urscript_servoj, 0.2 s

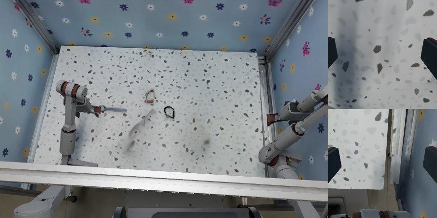R joints 141 -89 -72 -111 -34 156 -44, 395 -409 218, 1 0 -100, -2 -100 0, 78. L joints -113 -86 103 -114 -11 133 -19, 475 396 109, 3 -1 -100, 0 -100 1, 78. Camera 77 55 1212, 36 0 -93, -1 -100 0
servoj([2.4611, -1.5472, -1.2562, -1.9391, -0.5976, 2.7262, -0.7610]) # right
rq_move(0) # right
servoj([-1.9746, -1.5095, 1.7958, -1.9855, -0.1997, 2.3293, -0.3335]) # left
rq_move(0) # left

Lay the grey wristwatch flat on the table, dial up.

servoj([2.4618, -1.5472, -1.2581, -1.9383, -0.5976, 2.7265, -0.7610]) # right
servoj([-1.9845, -1.4910, 1.8135, -1.9658, -0.2349, 2.3102, -0.2646]) # left
